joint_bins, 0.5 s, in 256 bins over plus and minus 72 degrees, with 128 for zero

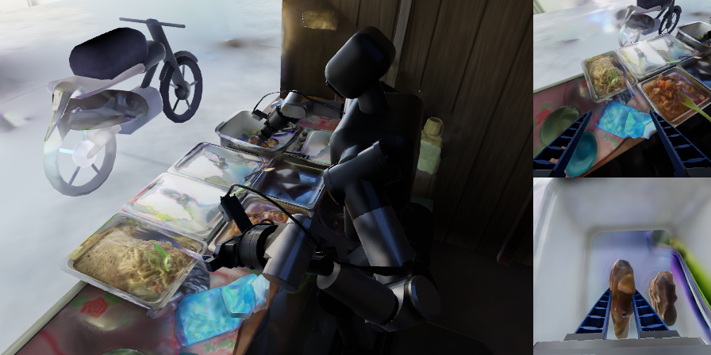R joints -35 -55 15 -71 130 -55 100, 549 -425 59, 57 -3 -82, -6 -100 -1, 31. L joints 33 41 71 -130 -72 -81 -56, 247 405 290, 75 -32 -57, -42 -91 -4, 101. Camera -99 923 926, 34 -74 -58, -91 -41 0

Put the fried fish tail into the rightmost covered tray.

128 130 129 132 130 131 128 146 128 128 128 128 128 128 128 255
